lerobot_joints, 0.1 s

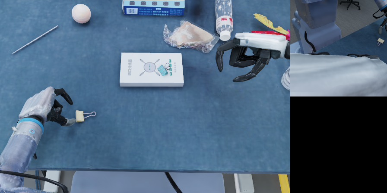R joints 36 -71 18 -57 32 -66 -85, 342 -170 194, -67 60 -43, 62 78 12, 32, tips -15 101 105, -34 129 127, -33 76 79, -49 76 68, -62 75 55. L joints -21 -97 -2 -106 46 80 22, 306 222 38, 18 -65 -74, 96 27 0, 47, tips 6 92 118, 24 131 140, 30 74 94, 41 75 75, 56 74 64. Camera -4 2 715, 47 2 -88, 5 -100 0
{"right_j1.pos": 36.4, "right_j2.pos": -71.0, "right_j3.pos": 17.9, "right_j4.pos": -56.7, "right_j5.pos": 31.7, "right_j6.pos": -66.0, "right_j7.pos": -84.6, "right_grip.pos": 31, "right_thumb_x.pos": -15.0, "right_thumb_y.pos": 100.6, "right_thumb_z.pos": 105.1, "right_index_x.pos": -34.5, "right_index_y.pos": 128.8, "right_index_z.pos": 126.7, "right_middle_x.pos": -33.5, "right_middle_y.pos": 76.3, "right_middle_z.pos": 79.4, "right_ring_x.pos": -48.8, "right_ring_y.pos": 76.5, "right_ring_z.pos": 68.5, "right_little_x.pos": -62.3, "right_little_y.pos": 74.9, "right_little_z.pos": 55.4, "left_j1.pos": -21.0, "left_j2.pos": -96.7, "left_j3.pos": -2.2, "left_j4.pos": -105.5, "left_j5.pos": 45.9, "left_j6.pos": 80.2, "left_j7.pos": 22.2, "left_grip.pos": 45, "left_thumb_x.pos": 6.4, "left_thumb_y.pos": 91.5, "left_thumb_z.pos": 117.8, "left_index_x.pos": 23.8, "left_index_y.pos": 131.0, "left_index_z.pos": 139.7, "left_middle_x.pos": 29.7, "left_middle_y.pos": 73.6, "left_middle_z.pos": 94.3, "left_ring_x.pos": 41.2, "left_ring_y.pos": 75.1, "left_ring_z.pos": 74.9, "left_little_x.pos": 56.3, "left_little_y.pos": 73.6, "left_little_z.pos": 64.2}

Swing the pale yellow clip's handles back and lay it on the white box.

{"right_j1.pos": 36.4, "right_j2.pos": -71.0, "right_j3.pos": 17.9, "right_j4.pos": -56.7, "right_j5.pos": 31.7, "right_j6.pos": -66.0, "right_j7.pos": -84.6, "right_grip.pos": 30, "right_thumb_x.pos": -15.0, "right_thumb_y.pos": 100.6, "right_thumb_z.pos": 105.2, "right_index_x.pos": -34.5, "right_index_y.pos": 129.0, "right_index_z.pos": 126.8, "right_middle_x.pos": -33.5, "right_middle_y.pos": 76.3, "right_middle_z.pos": 79.4, "right_ring_x.pos": -48.8, "right_ring_y.pos": 76.5, "right_ring_z.pos": 68.4, "right_little_x.pos": -62.3, "right_little_y.pos": 74.9, "right_little_z.pos": 55.4, "left_j1.pos": -21.0, "left_j2.pos": -98.5, "left_j3.pos": -1.9, "left_j4.pos": -102.9, "left_j5.pos": 46.2, "left_j6.pos": 79.4, "left_j7.pos": 21.6, "left_grip.pos": 43, "left_thumb_x.pos": 6.4, "left_thumb_y.pos": 91.5, "left_thumb_z.pos": 117.8, "left_index_x.pos": 23.8, "left_index_y.pos": 131.1, "left_index_z.pos": 139.7, "left_middle_x.pos": 29.7, "left_middle_y.pos": 73.6, "left_middle_z.pos": 94.3, "left_ring_x.pos": 41.2, "left_ring_y.pos": 75.1, "left_ring_z.pos": 74.9, "left_little_x.pos": 56.3, "left_little_y.pos": 73.6, "left_little_z.pos": 64.2}
